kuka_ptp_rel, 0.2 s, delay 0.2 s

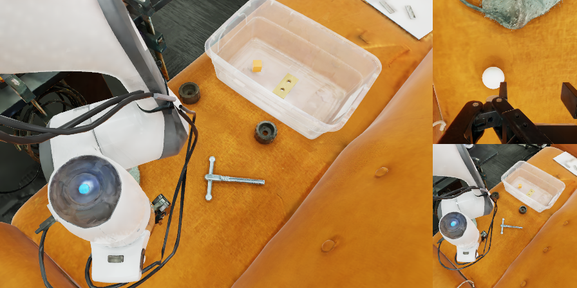R joints -15 67 -1 -113 12 177 -25, 446 -151 101, -7 1 -100, 7 100 0, 63. Camera 626 -137 729, -29 33 -90, 75 66 0

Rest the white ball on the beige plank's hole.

PTP_REL {A1 -0.62, A2 0.67, A3 -0.29, A4 1.21, A5 0.28, A6 -0.61, A7 0.43}
